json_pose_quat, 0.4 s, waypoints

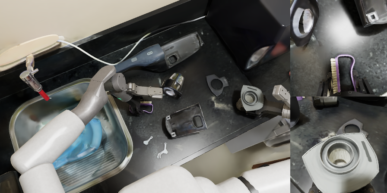R 241 -492 38, 66 57 -50, 66 -76 0, 50. L 412 -100 22, -17 -34 -92, -89 45 0, 45. Camera 112 21 997, 32 -14 -94, -41 -91 0
{"right": {"position": [0.241, -0.492, 0.038], "rotation": [0.175, -0.810, -0.303, -0.471], "gripper": 0.050}, "left": {"position": [0.412, -0.100, 0.022], "rotation": [0.166, 0.514, -0.835, 0.104], "gripper": 0.045}}

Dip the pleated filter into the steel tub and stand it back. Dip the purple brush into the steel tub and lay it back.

{"right": {"position": [0.241, -0.492, 0.037], "rotation": [0.172, -0.811, -0.300, -0.472], "gripper": 0.072}, "left": {"rotation": [0.165, 0.515, -0.834, 0.104], "gripper": 0.072}}
